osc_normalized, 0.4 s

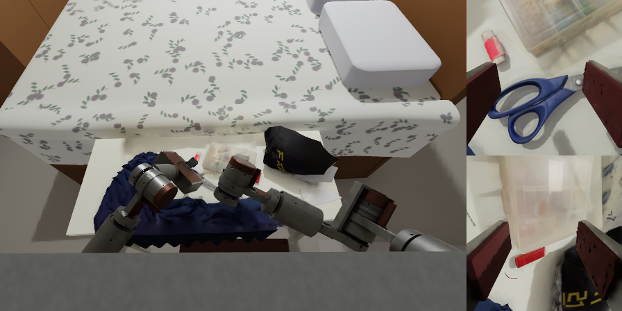R 432 -24 84, 60 -14 -79, 75 -25 62, 47. L 447 145 76, 47 -29 -83, -70 -70 -15, 56. Base. Head 0 60. Camera 66 0 827, 51 0 -86, 0 -100 0

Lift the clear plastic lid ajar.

[-0.007, 0.041, -0.026, -0.035, -0.051, -0.003, -0.10, 0.004, -0.004, 0.005, -0.126, -0.050, 0.228, -0.33, 0.000, 0.000, 0.001, 0.000, 0.000]
